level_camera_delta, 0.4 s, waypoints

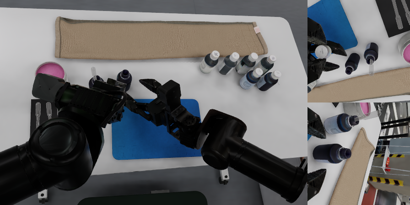R 77 790 376, -57 45 68, 77 1 64, 62. L 33 665 279, 25 87 43, 20 -48 85, 27. Camera 855, 17 91 38, 98 -18 0

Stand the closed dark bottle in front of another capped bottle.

R473520532500501500501 L500500500500500500490
